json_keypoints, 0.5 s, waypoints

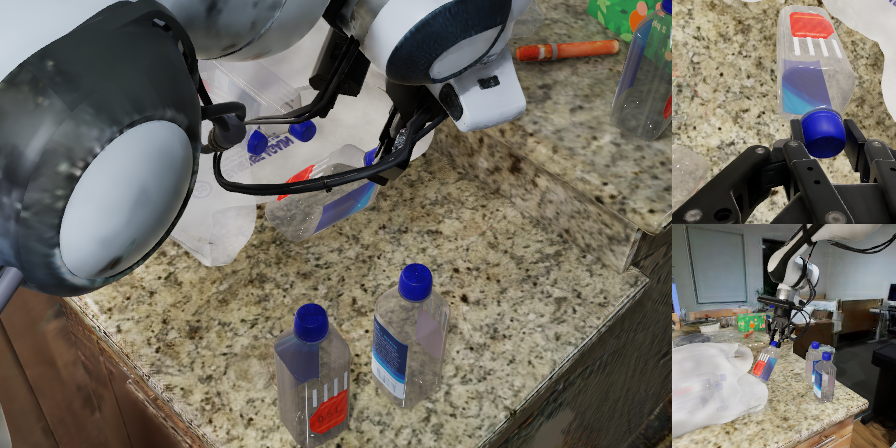R 550 80 167, -4 31 -95, 92 39 9, 31. Camera -20 -320 845, 52 42 -75, 63 -77 0
{"arm": {"points": [554.5, 43.6, 281.6, 526.4, 70.6, 165.3, 573.2, 90.2, 169.6]}}

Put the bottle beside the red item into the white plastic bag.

{"arm": {"points": [583.6, 41.9, 265.5, 563.8, 91.1, 157.4, 582.5, 99.0, 159.5]}}
